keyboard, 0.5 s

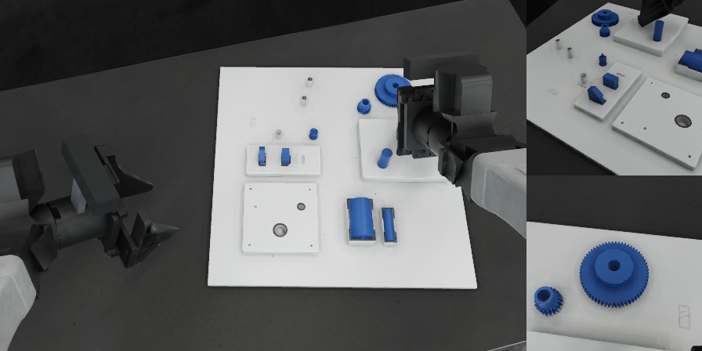R 225 730 423, -10 67 74, 99 1 13, 31. L -149 673 273, 78 41 48, 53 -1 -85, 73. Camera 763, -1 90 44, 100 1 0

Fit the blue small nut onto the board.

R> w1 x1
